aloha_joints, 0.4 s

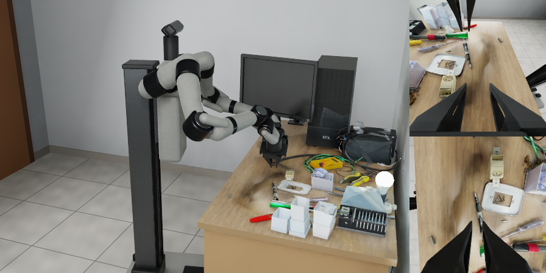R joints -30 49 -47 -125 -5 56 -56, 451 -78 114, 6 34 -94, 99 -15 1, 17. L joints -5 43 -16 -101 8 -6 -82, 449 91 90, -17 -85 -50, -98 20 0, 41. Torso joints 615. Base. Camera 393 -1733 829, -12 93 -34, 99 13 0
[-0.087, 0.747, -0.285, -1.757, 0.146, -0.099, -1.428, 0.46, -0.517, 0.857, -0.829, -2.190, -0.086, 0.984, -0.984, 0.19, 0.615, 0.000, 0.000, 0.000]

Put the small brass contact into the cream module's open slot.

[-0.087, 0.747, -0.286, -1.757, 0.146, -0.099, -1.428, 0.46, -0.517, 0.857, -0.829, -2.190, -0.085, 0.984, -0.984, 0.19, 0.615, 0.019, -0.004, 0.008]
